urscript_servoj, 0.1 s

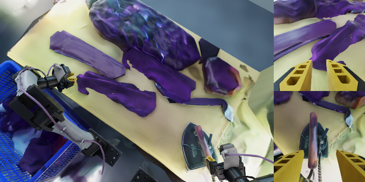R joints -38 90 73 -68 -32 -88, 284 -272 166, 40 37 -84, 76 -64 8, 66. L joints 79 125 89 -70 53 109, 194 484 82, 76 -31 -57, -37 -93 1, 26. Camera 150 46 888, 21 15 -96, 59 -81 0
servoj([-0.6653, 1.5651, 1.2816, -1.1846, -0.5633, -1.5337]) # right
rq_move(75) # right
servoj([1.3849, 2.1762, 1.5487, -1.2294, 0.9274, 1.9082]) # left
rq_move(184) # left

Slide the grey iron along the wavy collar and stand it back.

servoj([-0.6719, 1.5691, 1.2961, -1.2845, -0.5151, -1.5258]) # right
rq_move(74) # right
rq_move(183) # left
